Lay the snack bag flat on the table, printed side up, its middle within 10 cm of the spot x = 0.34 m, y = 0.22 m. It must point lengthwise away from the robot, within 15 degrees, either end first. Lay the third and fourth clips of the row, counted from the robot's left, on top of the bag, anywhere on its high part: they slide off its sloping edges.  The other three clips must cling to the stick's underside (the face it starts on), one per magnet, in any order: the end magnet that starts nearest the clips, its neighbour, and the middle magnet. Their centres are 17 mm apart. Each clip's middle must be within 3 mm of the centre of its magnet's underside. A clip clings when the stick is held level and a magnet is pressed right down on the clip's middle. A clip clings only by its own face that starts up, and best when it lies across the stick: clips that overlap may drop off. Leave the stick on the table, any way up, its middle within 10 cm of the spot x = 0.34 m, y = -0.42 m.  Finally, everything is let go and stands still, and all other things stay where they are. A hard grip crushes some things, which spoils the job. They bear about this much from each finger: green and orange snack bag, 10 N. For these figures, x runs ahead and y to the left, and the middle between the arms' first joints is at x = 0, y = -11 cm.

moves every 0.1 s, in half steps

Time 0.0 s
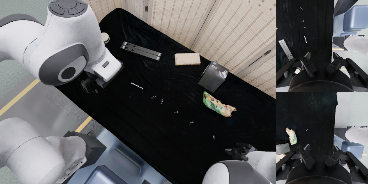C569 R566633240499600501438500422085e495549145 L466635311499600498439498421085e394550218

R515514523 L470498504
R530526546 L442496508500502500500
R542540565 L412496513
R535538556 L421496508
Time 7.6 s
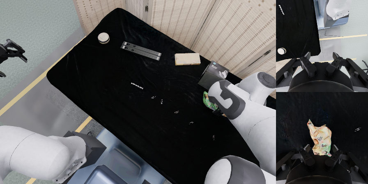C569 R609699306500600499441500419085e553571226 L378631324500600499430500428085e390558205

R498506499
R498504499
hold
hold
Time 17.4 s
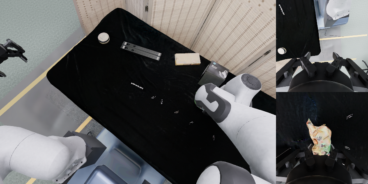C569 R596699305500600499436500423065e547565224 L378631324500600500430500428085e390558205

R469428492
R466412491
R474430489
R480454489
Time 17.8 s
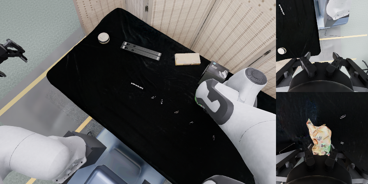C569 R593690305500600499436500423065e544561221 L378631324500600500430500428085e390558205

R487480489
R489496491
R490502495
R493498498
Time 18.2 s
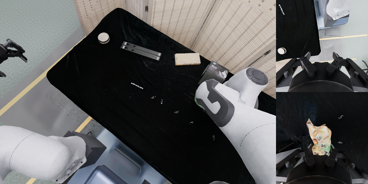C569 R592688303500600499436499423065e543559219 L378631324500600500430500428085e390558205

R496494501
R497492505
R499492504
R501496502
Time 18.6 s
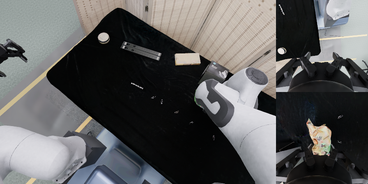C569 R591688303500600499436499423065e543559219 L378631324500600500430500428085e390558205

hold
hold
hold
hold
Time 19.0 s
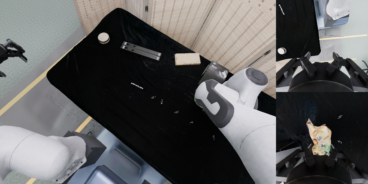C569 R591687303500600500436500423065e542559218 L378631324500600500430500428085e390558205

hold
hold
R473500506500490500500
R443500510500480500500
R415500514501470502500
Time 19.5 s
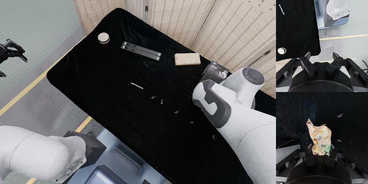C569 R589688304500600500438500422065e542559219 L378631324500600500430500428085e390558205

R424498511501474502500
R421496508500470500500
R423494508500468500500
R417496507500464500500
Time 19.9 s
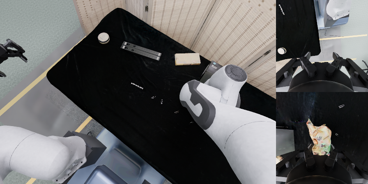C569 R574688307500600500450500413065e538557218 L378631324500600500430500428085e390558205

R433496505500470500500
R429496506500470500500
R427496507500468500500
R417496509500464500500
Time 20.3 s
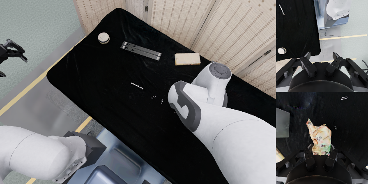C569 R562688308500600499462500407065e535556218 L378631324500600500430500428085e390558205

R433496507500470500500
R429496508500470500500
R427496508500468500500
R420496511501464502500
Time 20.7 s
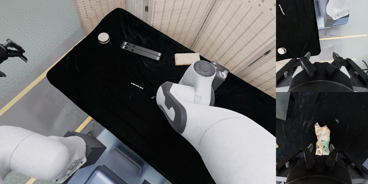C569 R552688310500600499474500404065e532555218 L378631324500600500430500428085e390558205

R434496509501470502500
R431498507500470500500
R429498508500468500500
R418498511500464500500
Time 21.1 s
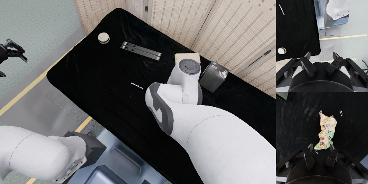C569 R539688312500600500490500401065e529555218 L378631324500600500430500428085e390558205

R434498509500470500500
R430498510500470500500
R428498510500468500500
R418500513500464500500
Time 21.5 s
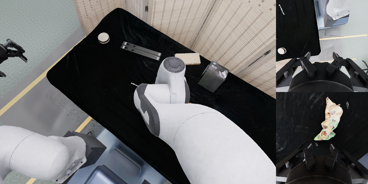C569 R527687313500600500504500400065e526555219 L378631324500600500430500428085e390558205

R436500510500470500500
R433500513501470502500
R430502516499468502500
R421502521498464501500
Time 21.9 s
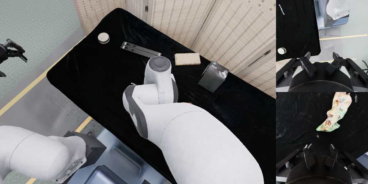C569 R517687314500600500516500401065e524555219 L378631324500600500430500428085e390558205

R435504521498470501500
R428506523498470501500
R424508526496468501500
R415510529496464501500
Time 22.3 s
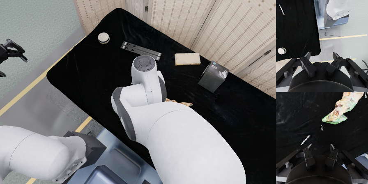C569 R503686315501600502531502405065e521555220 L378631324500600500430500428085e390558205

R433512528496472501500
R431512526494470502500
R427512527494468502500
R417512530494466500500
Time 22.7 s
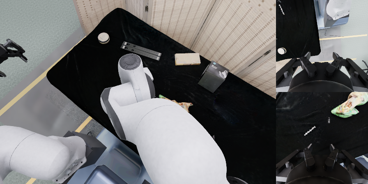C569 R493686317500600502543502410065e519556222 L378631324500600500430500428085e390558205

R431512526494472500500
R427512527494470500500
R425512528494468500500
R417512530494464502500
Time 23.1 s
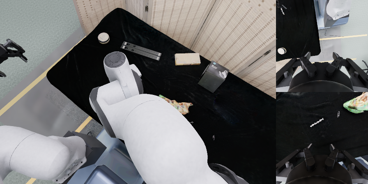C569 R482686319501600502555502416065e516559225 L378631324500600500430500428085e390558205

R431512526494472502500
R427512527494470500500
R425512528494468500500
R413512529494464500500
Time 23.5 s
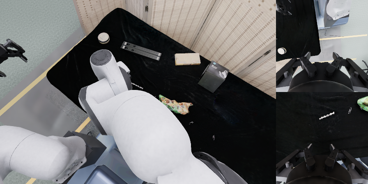C569 R468686321500600502568502426065e513562229 L378631324500600500430500428085e390558205

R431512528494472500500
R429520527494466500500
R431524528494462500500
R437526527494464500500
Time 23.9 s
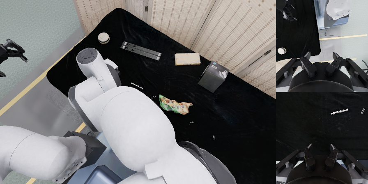C569 R459686323500600502577501436065e510565232 L378631324500600500430500428085e390558205

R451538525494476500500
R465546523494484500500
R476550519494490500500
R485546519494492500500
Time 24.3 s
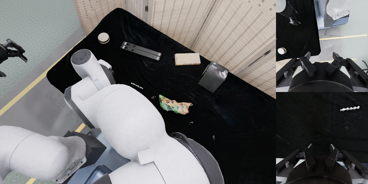C569 R452691324500600502582501443065e507569236 L378631324500600500430500428085e390558205

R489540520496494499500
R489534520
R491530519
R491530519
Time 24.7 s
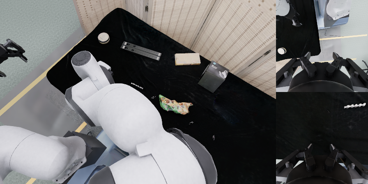C569 R450695324500600500583501444065e507572238 L378631324500600500430500428085e390558205

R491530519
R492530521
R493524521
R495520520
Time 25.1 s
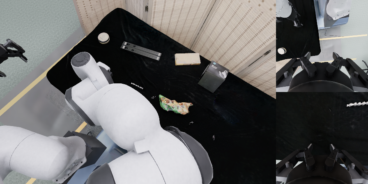C569 R449697324500600500583500445065e506574239 L378631324500600500430500428085e390558205

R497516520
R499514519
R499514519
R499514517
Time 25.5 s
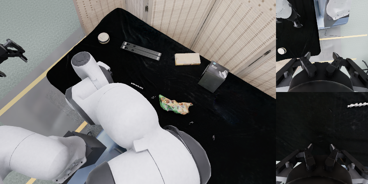C569 R449698325500600500583500445065e505575240 L378631324500600500430500428085e390558205

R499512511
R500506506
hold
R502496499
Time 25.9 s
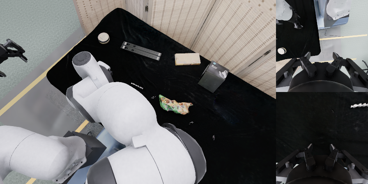C569 R448700327500600500583500445065e505577241 L378631324500600500430500428085e390558205

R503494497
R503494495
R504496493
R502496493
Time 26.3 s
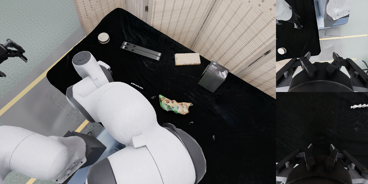C569 R448700327500600500584500445065e505577241 L378631324500600500430500428085e390558205

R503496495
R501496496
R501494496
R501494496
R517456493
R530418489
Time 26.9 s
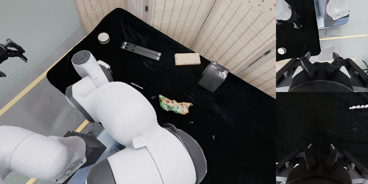C569 R449697327501600500584499446065e505575240 L378631324500600500430500428085e390558205

R555412482500516500520
R575422472499530502520
R562454470497528505518
R569478464497534505506
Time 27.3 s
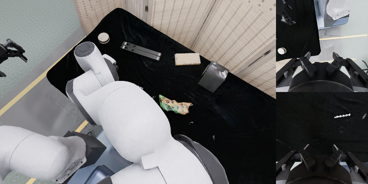C569 R459685327502600501579499439085e509568234 L378631324500600500430500428085e390558205

R572492461497538505500
R569496464497538505500
R576494468500540506500
R583490470502542506500
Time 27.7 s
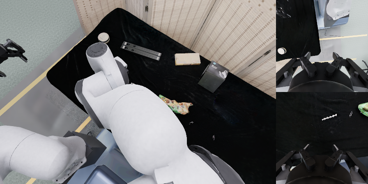C569 R470684323503600499568497427085e512563230 L378631324500600500430500428085e390558205

R583488470504542505500
R587486469504542505500
R586486467504542505500
R584486467504542505500
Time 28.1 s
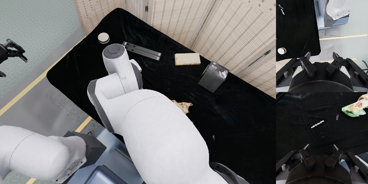C569 R484682320502600498554497416085e516558225 L378631324500600500430500428085e390558205

R585486469504542505500
R585488469504542505500
R581488470504542505500
R582488472504542505500
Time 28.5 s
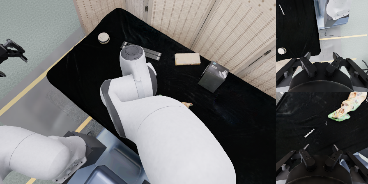C569 R498680317502600498538497408085e519555220 L378631324500600500430500428085e390558205

R582488472506542505500
R580490473506542505500
R582490472506542505500
R583490472506544505500
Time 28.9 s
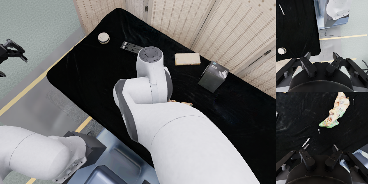C569 R512678314502600498521498402085e521552215 L378631324500600500430500428085e390558205

R580488473506542505500
R580488475506542505500
R580488475506542505500
R578490475505542503500
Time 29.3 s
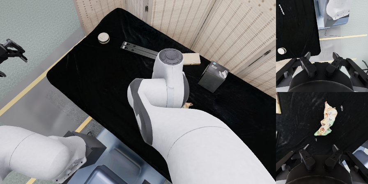C569 R526675311502600498503498400085e523550211 L378631324500600500430500428085e390558205

R580492475503544503500
R582494474503546503500
R569496478504542505500
R568508476503542503500
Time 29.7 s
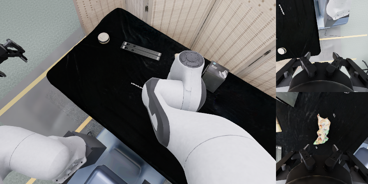C569 R538674309502600499486499401085e525549209 L378631324500600500430500428085e390558205

R564518477503540503500
R546520480503534503500
R528534488504524505500
R511544495506516505500
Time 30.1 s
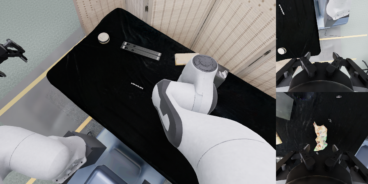C569 R548675305502600498473498404085e527549209 L378631324500600500430500428085e390558205

R502552499506512505500
R501554502505510503500
R501550504503508503500
R504544505503508503500
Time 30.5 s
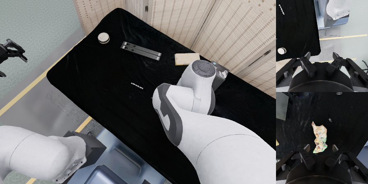C569 R548681304501600498471498404085e528550211 L378631324500600500430500428085e390558205

R504540507505508503500
R507536508505508503500
R506536507505508503500
R506534505504508501500
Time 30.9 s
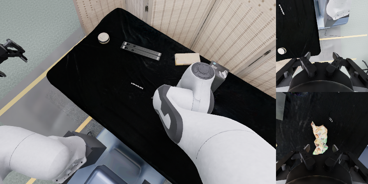C569 R549683304501600498471498404085e529551212 L378631324500600500430500428085e390558205

R504530505504506501500
R504524505504506501500
R504520505502506501500
R504516505502506501500
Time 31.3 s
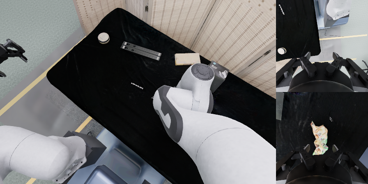C569 R549685305500600498471498404085e529552213 L378631324500600500430500428085e390558205

R504516505504506501500
R504516505504506501500
R501516504502506501500
R500512500
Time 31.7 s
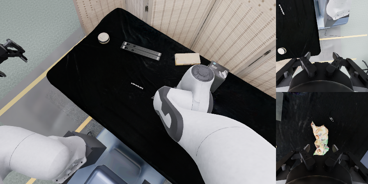C569 R549686305500600499469499405085e530552214 L378631324500600500430500428085e390558205

R498506501
hold
R499496502
R498496501
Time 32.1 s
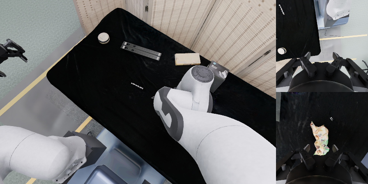C569 R549687305500600500468500405085e530553215 L378631324500600500430500428085e390558205

R498496501
R498496501
R498496501
R498496501
R498496501
R498496501
R498496501
R499508502500496500500
R502520506
R502536506
R502548506
R503550503
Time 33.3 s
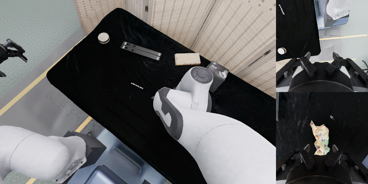C569 R549689305500600500468500405085e530553216 L378631324500600500430500428085e390558205

R503550503
R505544503
R507538504
R507532504
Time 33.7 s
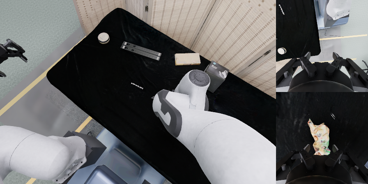C569 R548695305499600500468500405085e532556219 L378631324500600500430500428085e390558205

R507530504
R509530502
R509528502499494498500
R509526502499494496500
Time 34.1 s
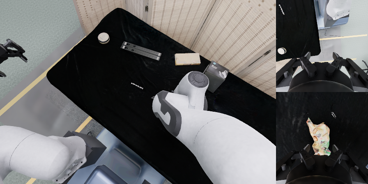C569 R548697305498600500468500405085e532556220 L378631324500600500430500428085e390558205

R511524501499494496500
R511520501499494496500
R511518501499494496500
R511516501499494496500
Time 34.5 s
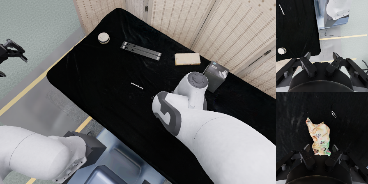C569 R548698305498600500468499405085e532557221 L378631324500600500430500428085e390558205

R511514501499494496500
R511514501499494496500
R509510502
R506506505
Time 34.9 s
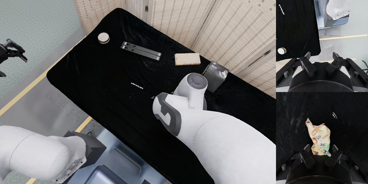C569 R549699305499600500470499405085e533558221 L378631324500600500430500428085e390558205

R502500506
R499498504
hold
hold
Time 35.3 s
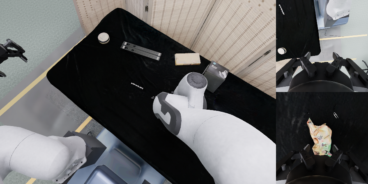C569 R549700306500600500471500404085e533558222 L378631324500600500430500428085e390558205

hold
hold
hold
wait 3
R499498496500502500479
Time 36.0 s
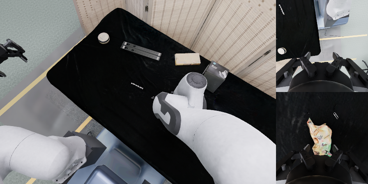C569 R549700306500600500471500404084e533558222 L378631324500600500430500428085e390558205

R499498496500502500479
R499498496500502500481
hold
hold
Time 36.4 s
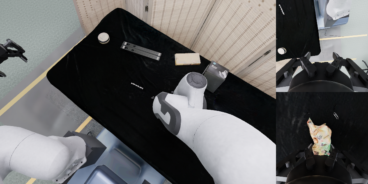C569 R549700306500600500471500404064e533558222 L378631324500600500430500428085e390558205

hold
hold
hold
hold
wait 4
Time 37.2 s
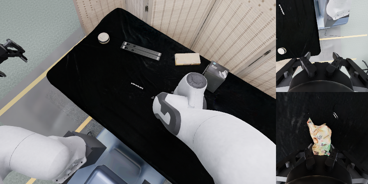C569 R549700305500600500470500405064e533558222 L378631324500600500430500428085e390558205

hold
hold
hold
hold
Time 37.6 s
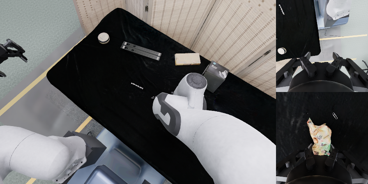C569 R549700305500600500470500405064e533558222 L378631324500600500430500428085e390558205

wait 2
R501492504
R501484504
R501470502
R501458502
R499464498
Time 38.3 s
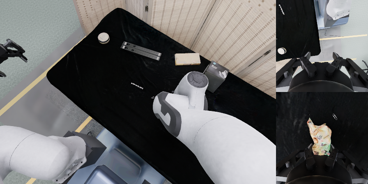C569 R550696306501600500470501405064e532557220 L378631324500600500430500428085e390558205

R498474499
R495488497
R495498497
R493502498
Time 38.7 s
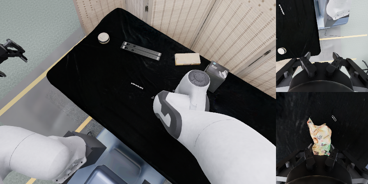C569 R550694305501600500470501405064e531555218 L378631324500600500430500428085e390558205

R494500500
R494500502
R494500502
R495498504
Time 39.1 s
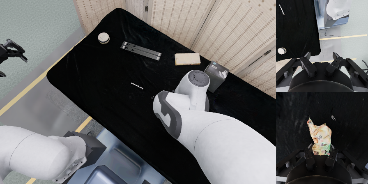C569 R550694305501600500470500405064e531555218 L378631324500600500430500428085e390558205

R497498503
hold
R503498503
R503498503
R503498503
R476498509500488500500
